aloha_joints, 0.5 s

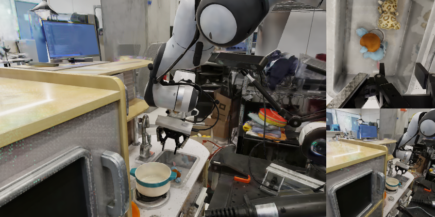R joints -4 70 -31 -84 64 145 9, 605 -346 60, 19 2 -98, 96 22 19, 50. Camera 240 406 515, 44 -84 -31, -89 -46 0
[-0.069, 1.227, -0.537, -1.468, 1.115, 2.528, 0.152, 0.57]

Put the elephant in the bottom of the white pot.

[-0.059, 1.317, -0.640, -1.327, 0.941, 2.292, 0.397, 1.00]
